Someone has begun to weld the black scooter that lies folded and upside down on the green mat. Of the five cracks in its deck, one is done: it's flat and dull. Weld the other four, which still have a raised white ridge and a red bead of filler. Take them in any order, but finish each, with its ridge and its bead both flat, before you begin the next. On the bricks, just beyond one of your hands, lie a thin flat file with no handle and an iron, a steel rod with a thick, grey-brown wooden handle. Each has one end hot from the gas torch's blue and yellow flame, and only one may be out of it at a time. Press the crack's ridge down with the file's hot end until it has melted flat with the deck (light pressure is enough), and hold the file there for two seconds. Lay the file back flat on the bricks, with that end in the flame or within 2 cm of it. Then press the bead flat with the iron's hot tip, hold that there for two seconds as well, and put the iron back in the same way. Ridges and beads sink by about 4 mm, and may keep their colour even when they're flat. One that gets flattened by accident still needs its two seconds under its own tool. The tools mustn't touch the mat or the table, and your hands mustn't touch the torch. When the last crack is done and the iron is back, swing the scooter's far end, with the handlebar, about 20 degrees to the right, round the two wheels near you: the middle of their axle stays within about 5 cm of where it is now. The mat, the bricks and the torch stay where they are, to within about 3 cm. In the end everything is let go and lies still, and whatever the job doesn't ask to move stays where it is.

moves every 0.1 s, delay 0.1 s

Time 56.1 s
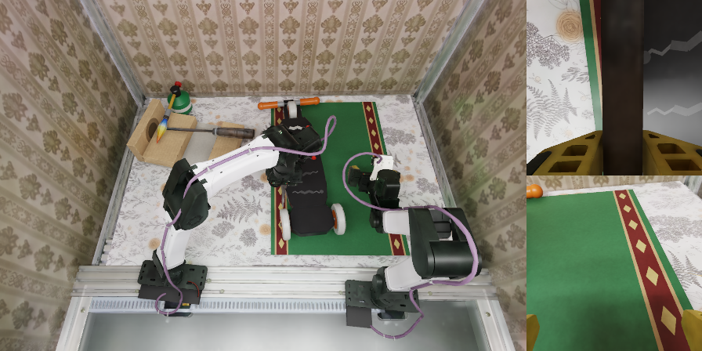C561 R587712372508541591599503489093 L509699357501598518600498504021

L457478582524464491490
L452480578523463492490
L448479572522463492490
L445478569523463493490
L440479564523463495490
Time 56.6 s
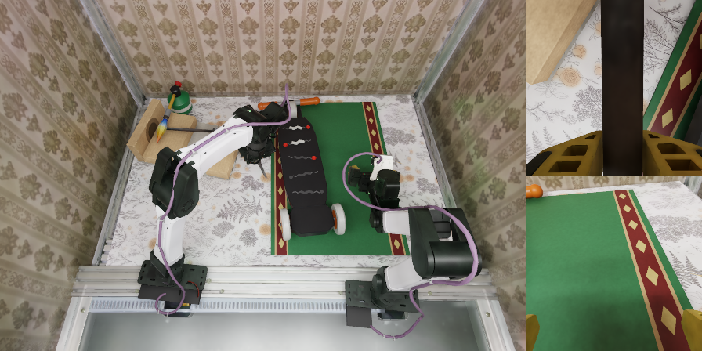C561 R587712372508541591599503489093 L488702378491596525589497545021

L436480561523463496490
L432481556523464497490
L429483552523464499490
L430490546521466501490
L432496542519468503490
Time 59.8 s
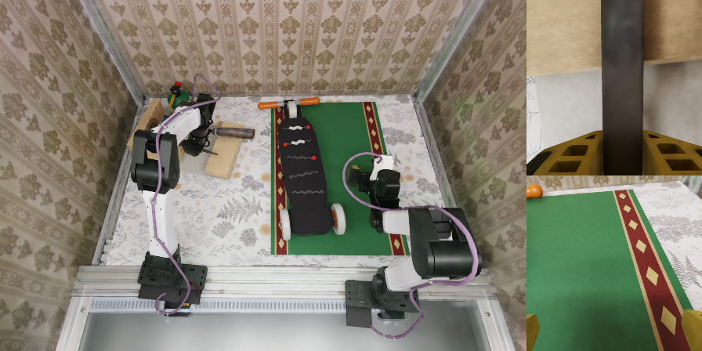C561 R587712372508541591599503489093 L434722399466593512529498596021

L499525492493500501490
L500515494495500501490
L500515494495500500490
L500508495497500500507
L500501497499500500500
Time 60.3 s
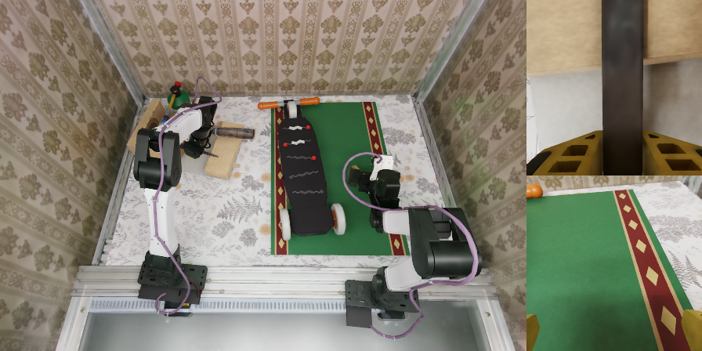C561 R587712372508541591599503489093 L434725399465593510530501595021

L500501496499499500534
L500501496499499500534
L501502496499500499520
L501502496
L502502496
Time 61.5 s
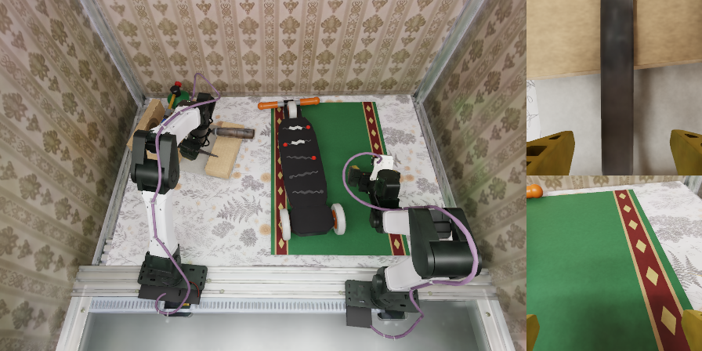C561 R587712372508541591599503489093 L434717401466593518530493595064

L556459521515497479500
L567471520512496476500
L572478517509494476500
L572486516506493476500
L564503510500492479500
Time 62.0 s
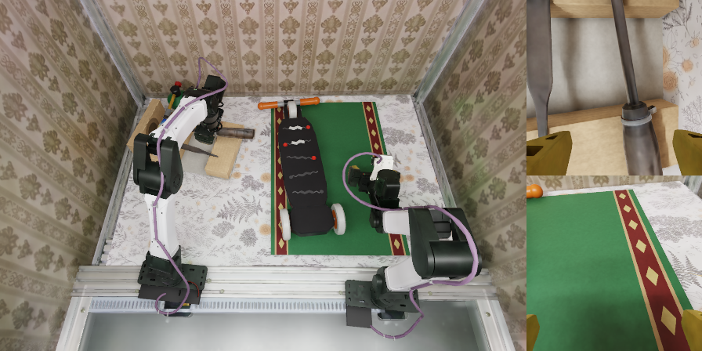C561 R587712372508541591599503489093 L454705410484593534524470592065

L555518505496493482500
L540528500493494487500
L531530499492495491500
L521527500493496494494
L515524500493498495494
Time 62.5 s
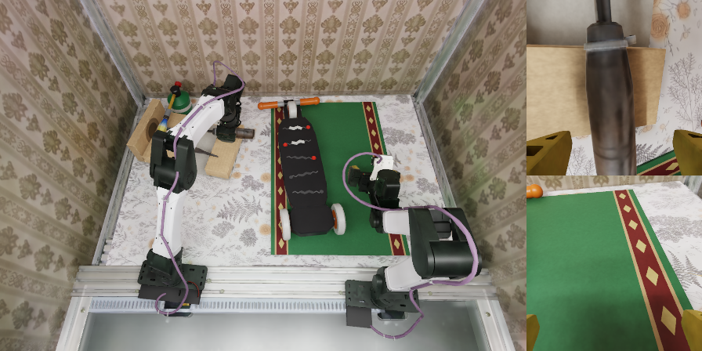C561 R587712372508541591599503489093 L470712414495595532513469594064

L503520500496497500492
L493518503498496504500
L493512503499496503500
L495509502500497503500
L499507501
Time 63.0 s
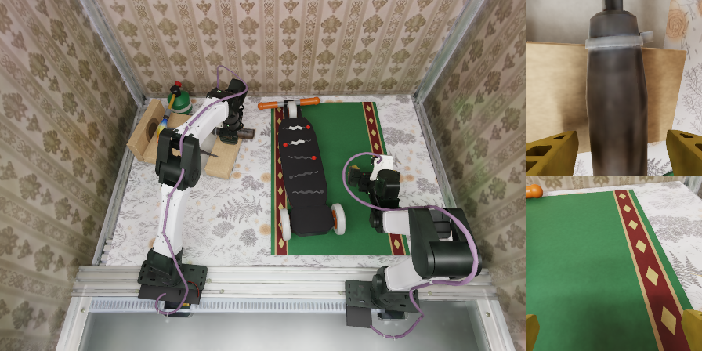C561 R587712372508541591599503489093 L470716414493595529512472595057

L500506501
L500506500
L501507499
L501507499
L500506500
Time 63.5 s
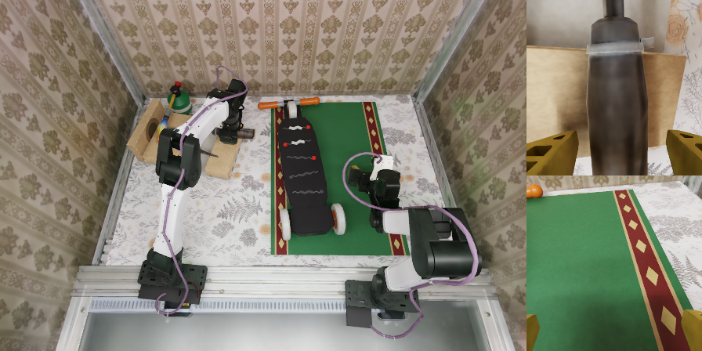C561 R587712372508541591599503489093 L469717414491595529511472595057

L500504500
hold
hold
hold
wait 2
L500499500500500500460
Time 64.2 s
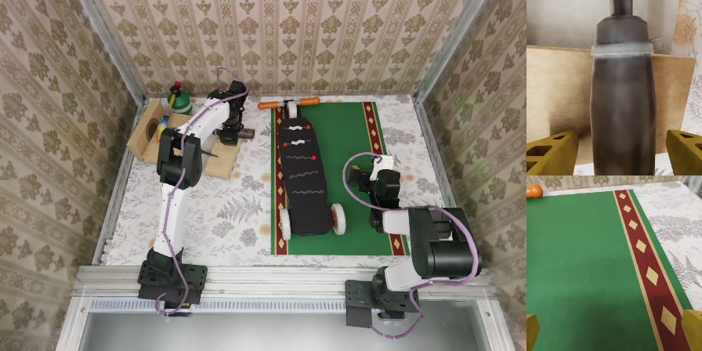C561 R587712372508541591599503489093 L469718414491595528511473596057

L500499501500500500460
L500499501500500500462
L500498501500500499464
L501498501500500499464
L501499500500500499464
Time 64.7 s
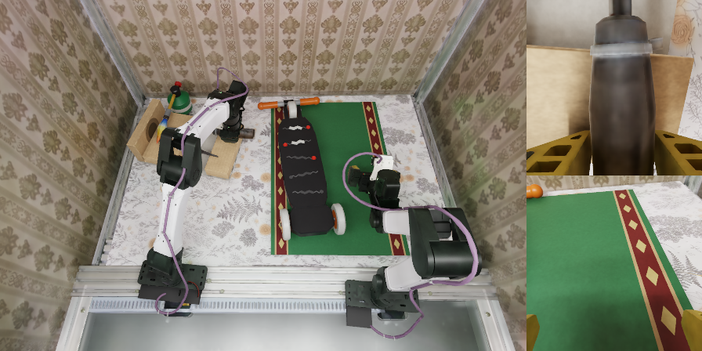C561 R587712372508541591599503489093 L469718414491595529510472596037

L506483500503502498490
L511467499506503497490
L521460494507506496490
L530452489508509495490
L546445477507516494490
L555438468507521493490
L556434459506526493490
L553434454505529494490
L549437448504532494490
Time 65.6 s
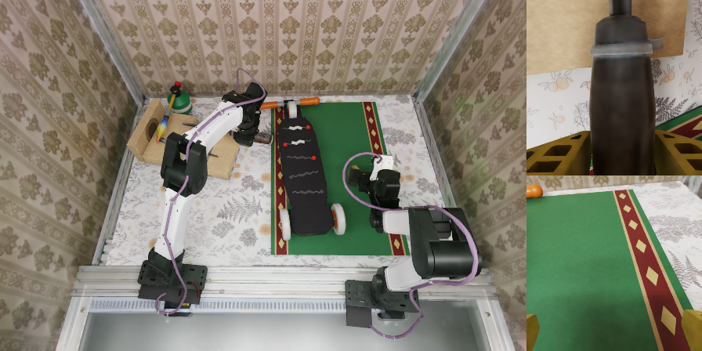C561 R587712372508541591599503489093 L489709402503596529531471591037

L547442443503534495490
L543445438502536495490
L541446435502538494490
L537448433501538494490
L534450431501539493490
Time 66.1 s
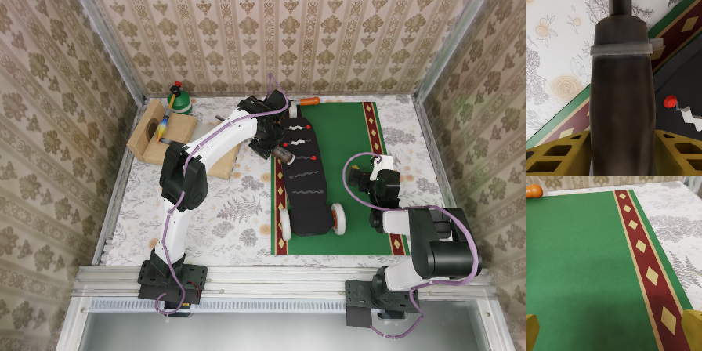C561 R587712372508541591599503489093 L506700381514597521562474574037

L530453428501539493490
L527456426500539492490
L522457424500539492490
L519457424499539491490
L514459424499539490490
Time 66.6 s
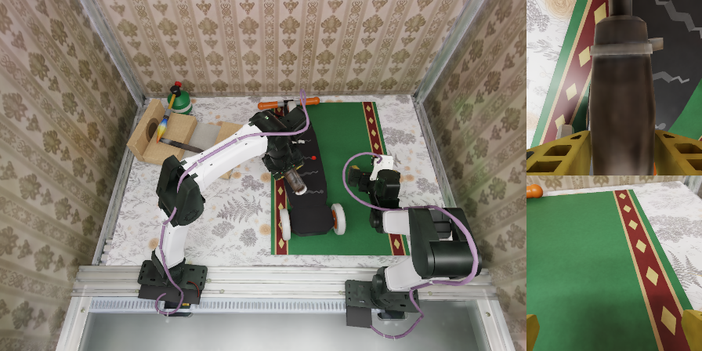C561 R587712372508541591599503489093 L517692354523597506588477541037

L510460425498538489490
L506465430498536490490
L504469435497533490490
L502476446497528492490
L500481455496523493490
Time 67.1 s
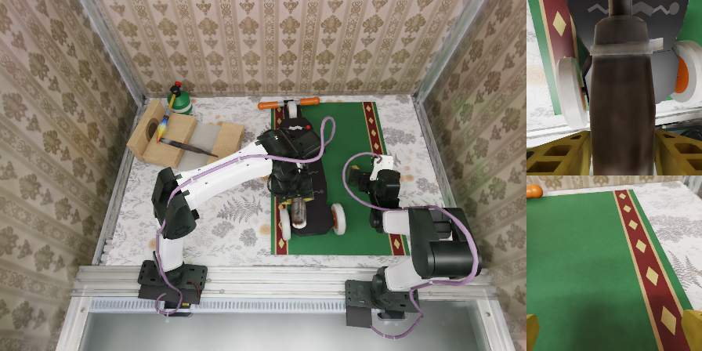C561 R587712372508541591599503489093 L522688327524597489597476500037

L501485468496517493490
L503488478496512494490
L503487485497508494490
L503486489498506494490
L503486490498505493490
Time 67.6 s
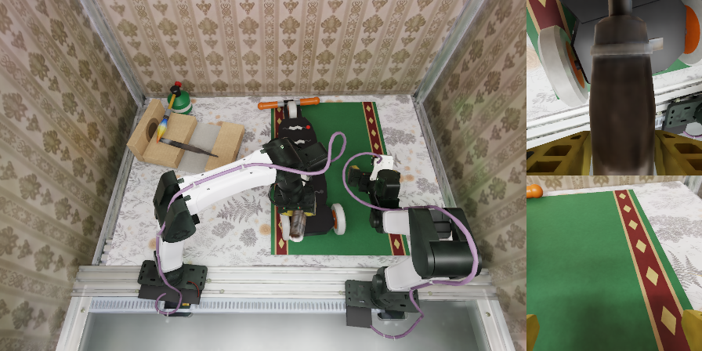C561 R587712372508541591599503489093 L522688321521596483597477490037

L504486491498504493490
L504486491498504493490
L503486492499504493490
L502487492499504494490
L501488494500503495490
L501488496500502495490
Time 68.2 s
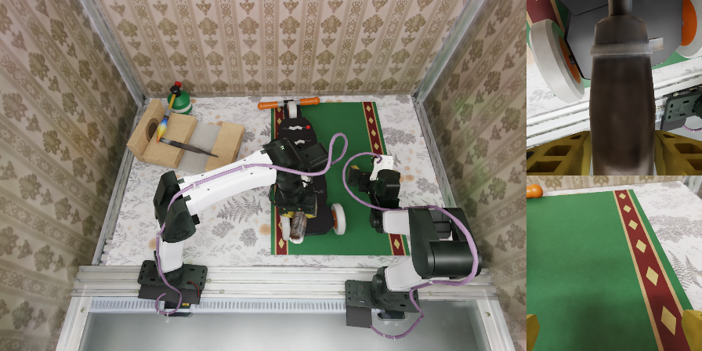C561 R587712372508541591599503489093 L522688319523595480596475488037

L500489499501501496490
L500492500
L500497501
hold
L501502502
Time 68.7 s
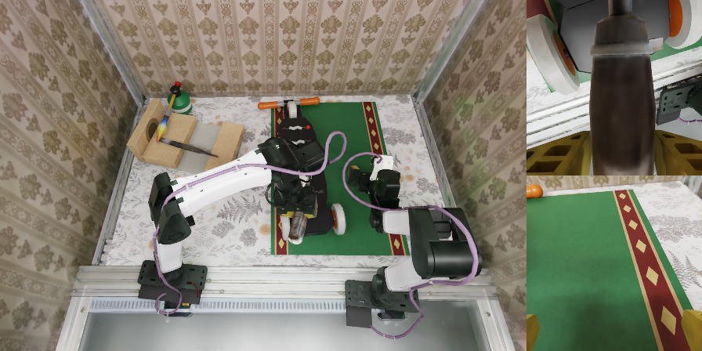C561 R587712372508541591599503489093 L522685319526595480595472487037

L502501502
L502501502
L502501502
L502501502
L502501502
L502501502
L502501502
L501501502
hold
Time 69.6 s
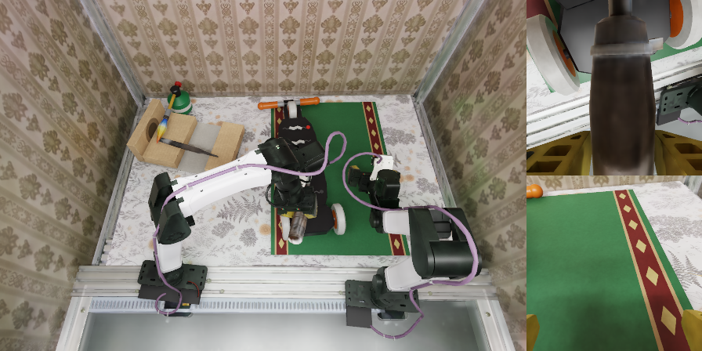C561 R587712372508541591599503489093 L522685319526595481595471487037

hold
L500504503500499501490
L500507505499498502490
L500507504
L500507503
L500507503
L500507503
L500507503
L500507502
L501506502
L500506501
L500503501
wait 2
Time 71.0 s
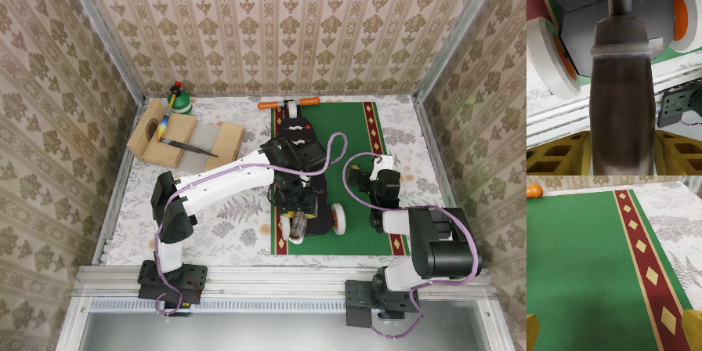C561 R587712372508541591599503489093 L522687319525595480595472487037

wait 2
L500502501
L500505502500500501490
L501508502499500502490
L501511502499500503490
L502511501499500503490
L502508501
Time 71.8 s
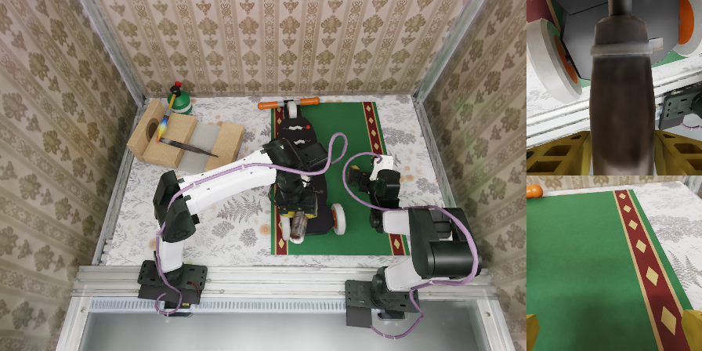C561 R587712372508541591599503489093 L523689320523595480596474488037

L501505501
L500504500
L500504500
L500504500
L499503500
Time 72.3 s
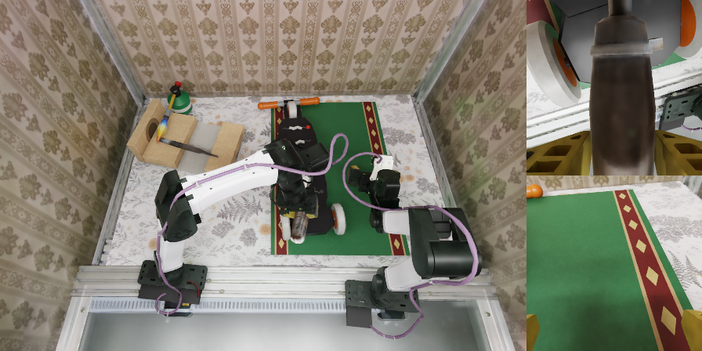C561 R587712372508541591599503489093 L523689320523595479596474489037

L499503500
L499503499
L499503500
L499503500
L499503499
L499503500
L499503499
L499503499
L499504499
L499505499499501502490
L499504499
L499503499
L498502499
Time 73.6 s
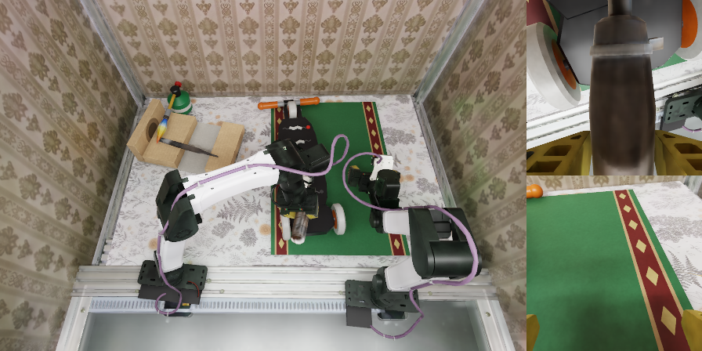C561 R587712372508541591599503489093 L523691320522595479596475488037

L498500499
L498500499
L498500499
L498499499
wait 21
L498485501502498497490
L497472502504496493490
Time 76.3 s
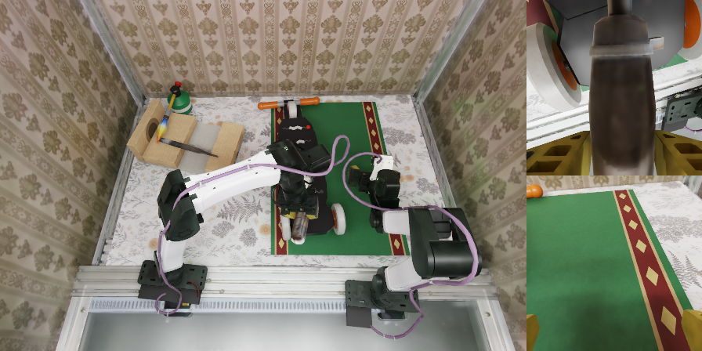C561 R587712372508541591599503489093 L523691320522595479596475488037

L497462514509491490490
L499453525513487487490
L501447547518480483490
L503445565522475481490
L503463578521469485490
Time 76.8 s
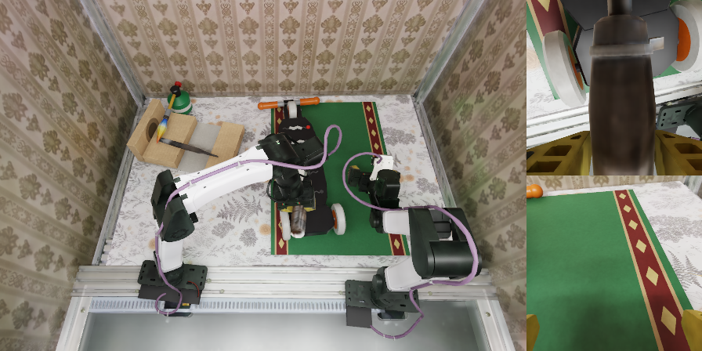C561 R587712372508541591599503489093 L521685326526596487597474499037

L504479586518466488490
L500488587516465490490
L496493588514464491490
L492498588514464492490
L487498587514463493490
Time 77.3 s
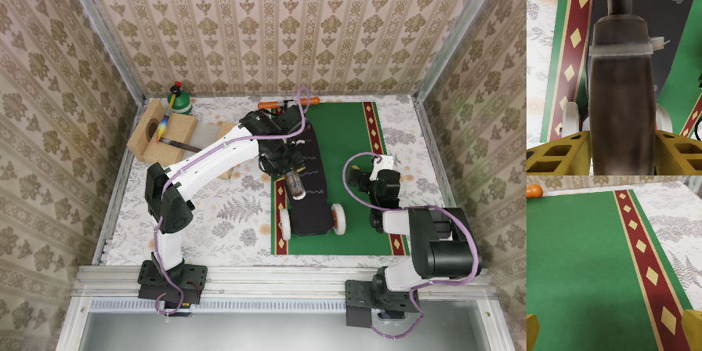C561 R587712372508541591599503489093 L516683353529595510589469535037

L482497586515463493490
L478495586516463493490
L471498585516463494490
L466501584515463496490
L460504581515463497490
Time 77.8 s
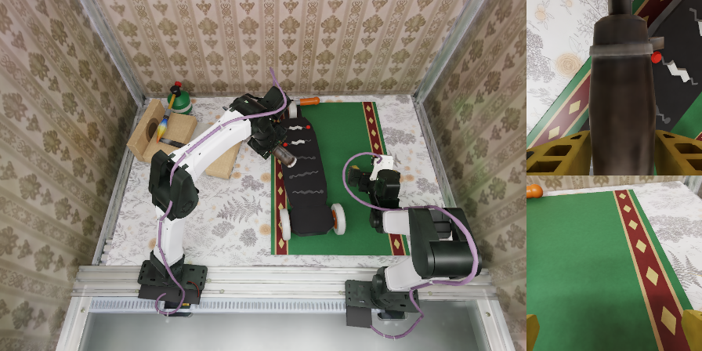C561 R587712372508541591599503489093 L503691381518595526561468572037

L455506578515462498490
L452507572515464499490
L450507569515466500490
L450508563515470501490
L450509558514473502490
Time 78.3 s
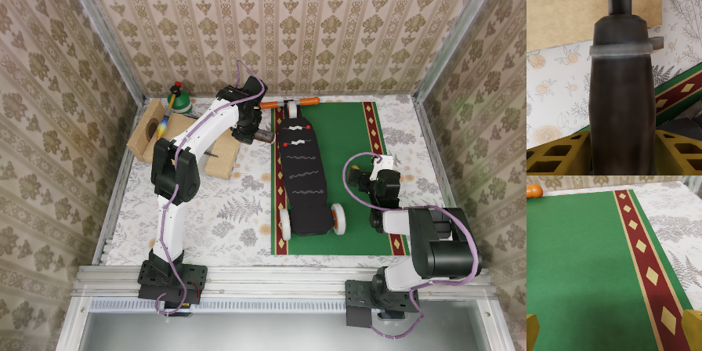C561 R587712372508541591599503489093 L486700401504594532530468590037

L456510551513478503490
L461511546512483504490
L471509540511488504490
L477506536511491504490
L488509518505497502490
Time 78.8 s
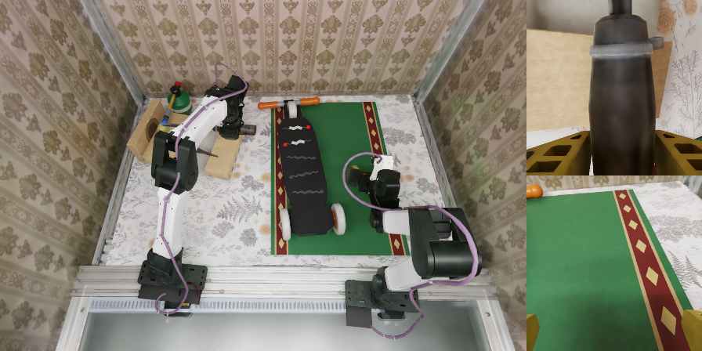C561 R587712372508541591599503489093 L470711413494595532509469595037

L496514502498501500490
L499509500
L500507500
L498505502
L497502503502502502490
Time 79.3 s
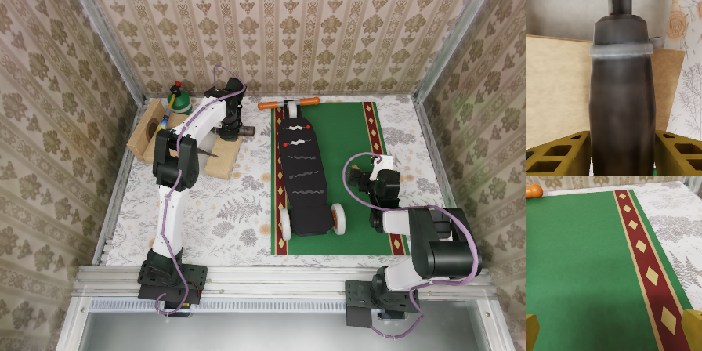C561 R587712372508541591599503489093 L470714413496596529508471595037

L496501504502501502490
L496501503502501503490
L496500503502501502490
L496500503502500502490
L497498504503500502490
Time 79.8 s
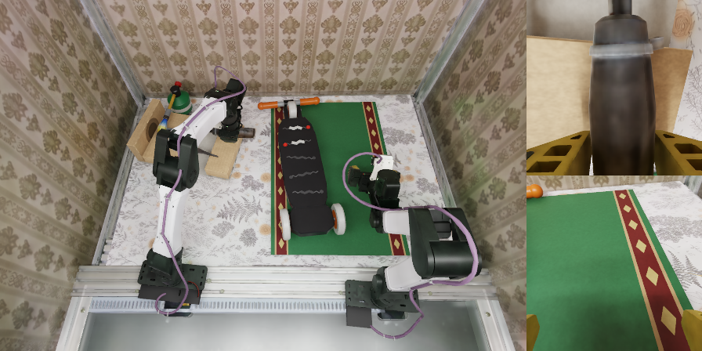C561 R587712372508541591599503489093 L469716412495596527510473596037

L498496506503500501490
L499495506503500501490
L499496504
L499496503
L500496502
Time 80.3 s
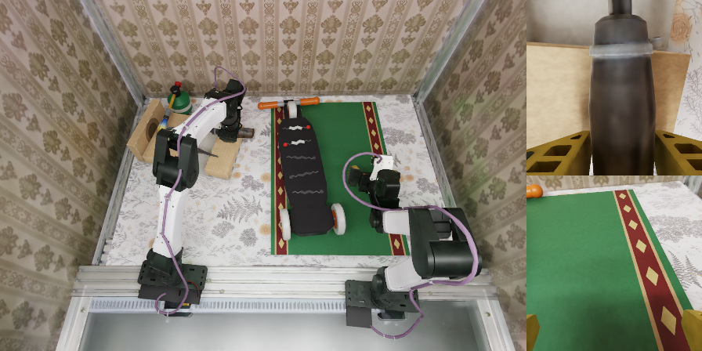C561 R587712372508541591599503489093 L469716413494595529510471595037

L500497501
L501497501
L501497501
L501497501
L501497501
L501497501
L501497501
L500497501
L501497501
L501497501
L500508499498500500490
L499520498496500501490
L499525496495500502490
L499529496494500502490
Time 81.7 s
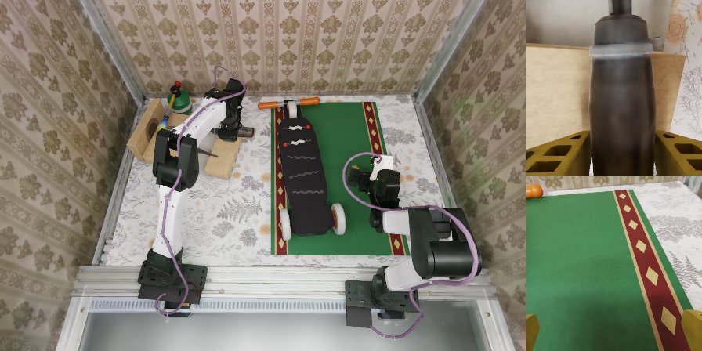C561 R587712372508541591599503489093 L469715413494595530510471595037

L499527496494499502490
L499522496495500502490
L499509498498500501507
L500502499499500500500
L500502499499500500520
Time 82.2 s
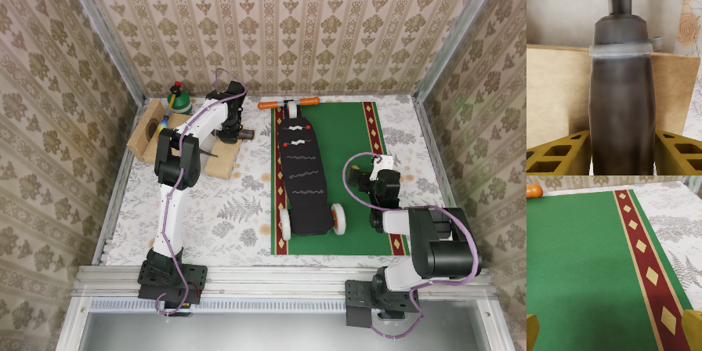C561 R587712372508541591599503489093 L469718413493596528511473596037

L500502498499500500519
L501505496498500499512
L501509492496500499500
L501510491495500499500
L501510491495500499500
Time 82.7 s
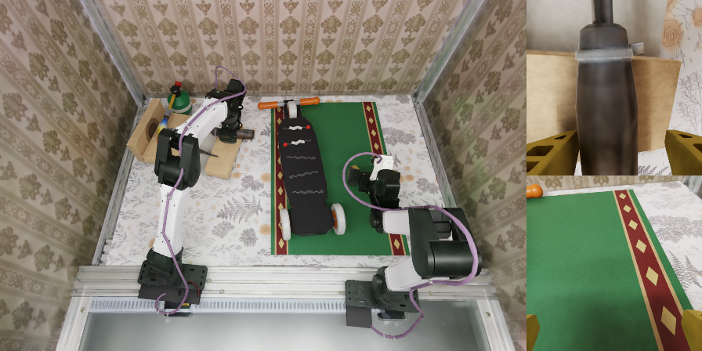C561 R587712372508541591599503489093 L468717415491595531510470595055

L500505488496500498500
L499500486496500498500
L495491485498502499508
L491478487501503500508
L478472486501504503508
L468473486501505507500
L452486481497506513500
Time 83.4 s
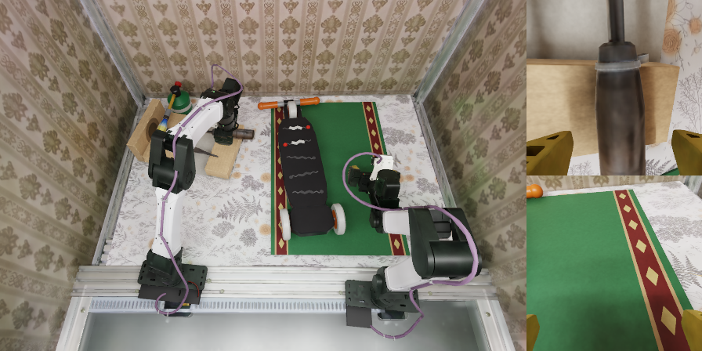C561 R587712372508541591599503489093 L464711412491594532513469594065

L442498477493508518500
L440511473489509521500
L441517472487509521500
L452528472484509519500
L462535474482509516500
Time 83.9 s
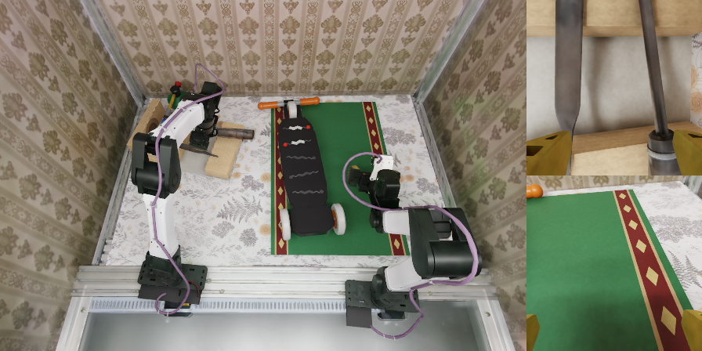C561 R587712372508541591599503489093 L441713403472593524526483595066

L475536478484507512500
L483540480484505509500
L489543483485503507493
L493545484485502505493
L495532489490500503491
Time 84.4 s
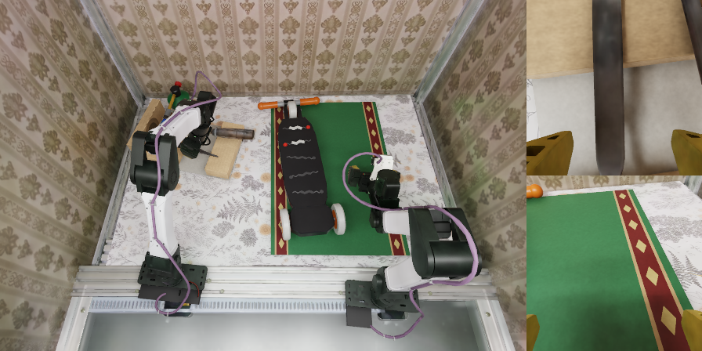C561 R587712372508541591599503489093 L435721400464592516532497595060

L497517494495499502495
L497511495497499501500
L497511495497499501500
L497511495496499501500
L497512494496499501500
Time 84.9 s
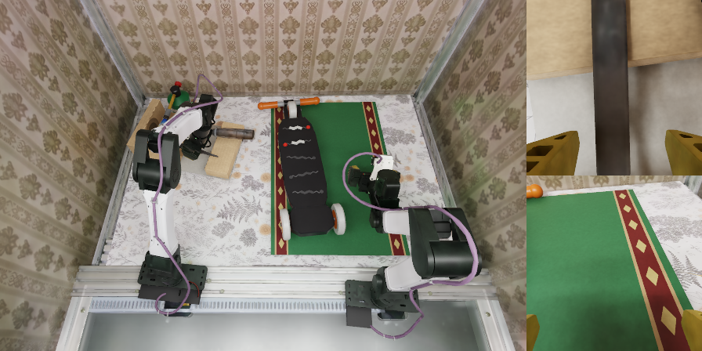C561 R587712372508541591599503489093 L434722400464592515532497595055

L498511494496499501500
L498511494496499501500
L498511494496499501500
L498510494496499501500
L498507495497499501500
L499503496
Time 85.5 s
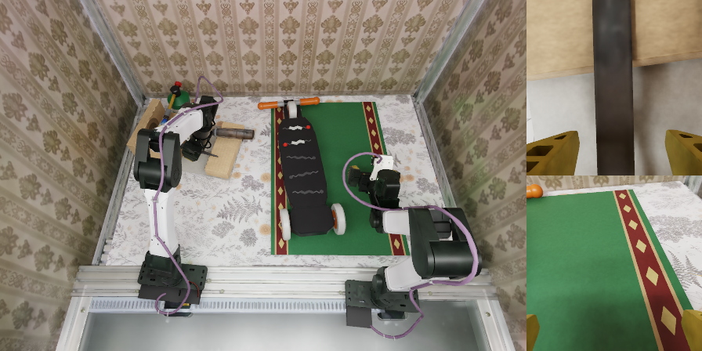C561 R587712372508541591599503489093 L434725399463592512532500595055

L499501496
L500500496
L500500496
L500500497
L500500498
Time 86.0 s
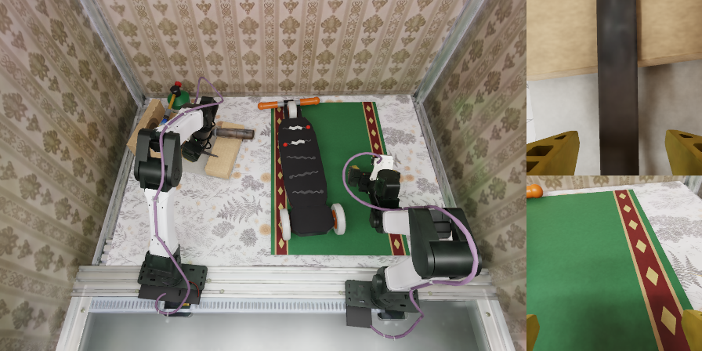C561 R587712372508541591599503489093 L434725399463592511531501595055

hold
hold
hold
hold
L500500500500500500460
L500500500500500500460
